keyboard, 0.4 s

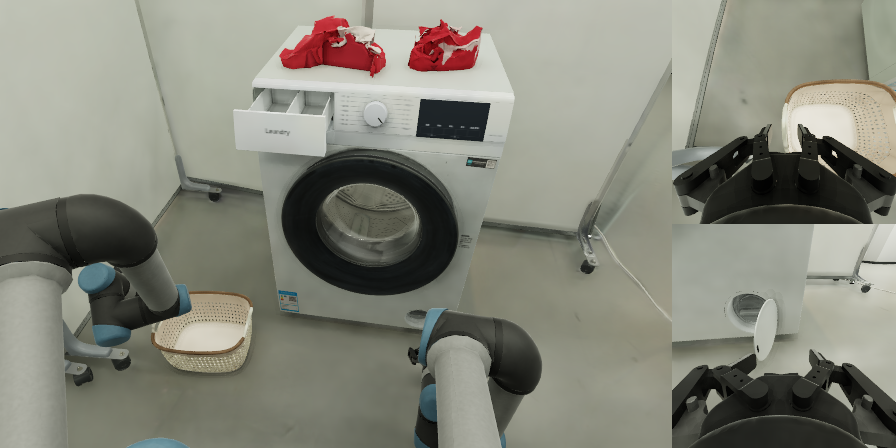R 314 1135 749, 24 47 85, 96 0 -27, 85. L -564 985 805, 3 90 44, 100 0 -7, 40. Camera 1218, 0 64 77, 100 0 0

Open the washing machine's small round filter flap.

R> d20 s7 L> x1
